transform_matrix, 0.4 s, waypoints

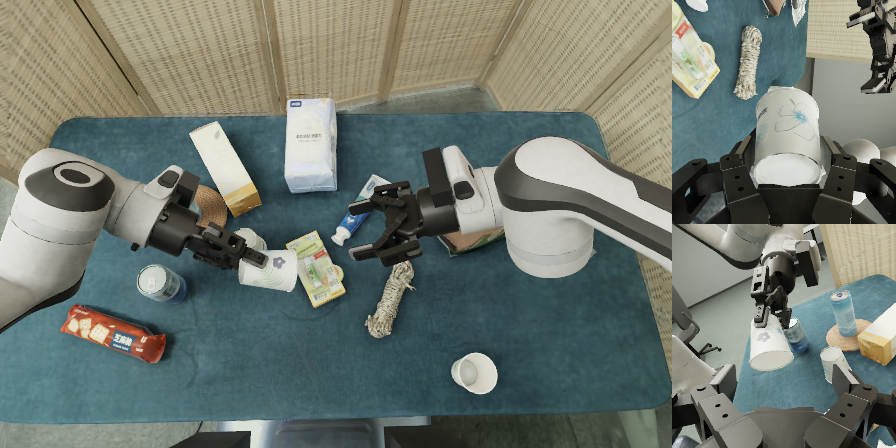R 429 -78 281, -11 93 -35, 92 -5 -40, 85. L 389 86 239, -34 -86 -38, -1 -40 91, 57. Camera 230 -35 876, 33 -2 -94, -3 -100 2
right matrix: 0.383 0.918 -0.106 0.429 0.367 -0.046 0.929 -0.078 0.848 -0.395 -0.354 0.281; gripper: 0.085
left matrix: 0.940 -0.011 -0.340 0.389 -0.315 -0.403 -0.859 0.086 -0.128 0.915 -0.383 0.239; gripper: 0.057

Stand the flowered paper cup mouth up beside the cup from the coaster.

right matrix: 0.154 0.986 -0.063 0.427 0.429 -0.009 0.903 -0.071 0.890 -0.166 -0.424 0.284
left matrix: 0.944 0.003 -0.329 0.413 -0.324 -0.168 -0.931 0.053 -0.058 0.986 -0.158 0.256
